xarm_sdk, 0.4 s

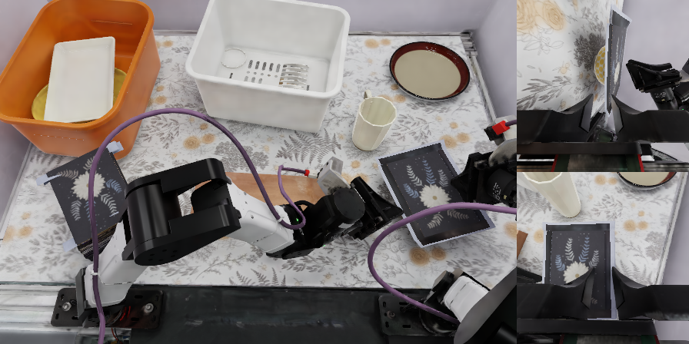R 251 -381 97, 78 24 -58, 29 -96 -1, 32. L 186 -236 63, 53 -76 -38, 12 -38 92, 35. Camera -118 8 775, 48 2 -88, 3 -100 -1
right.set_servo_cartesian([250.7, -381.4, 96.9, -179.5, -54.8, 16.5])
right.set_gripper_position(294)
left.set_servo_cartesian([185.8, -235.7, 63.0, 112.5, -6.3, 32.2])
left.set_gripper_position(324)

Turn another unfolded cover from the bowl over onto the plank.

right.set_servo_cartesian([248.0, -377.2, 93.3, -176.9, -54.6, 14.4])
right.set_gripper_position(300)
left.set_servo_cartesian([185.8, -235.6, 62.4, 112.6, -6.4, 32.3])
left.set_gripper_position(330)
